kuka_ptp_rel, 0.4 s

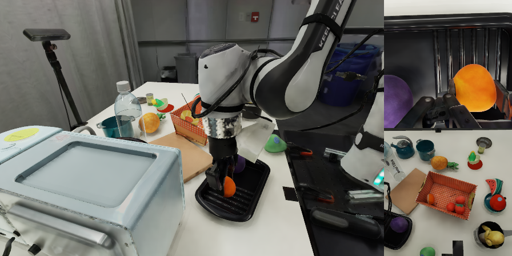R joints -8 15 30 -139 -8 148 49, 425 196 43, -10 3 -99, 35 94 -1, 49. Camera 412 573 434, 22 -84 -50, -97 -24 -3

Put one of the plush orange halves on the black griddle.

PTP_REL {A1 0.48, A2 0.51, A3 -0.46, A4 0.11, A5 -0.30, A6 0.38, A7 0.26}
GRIP(9.0)
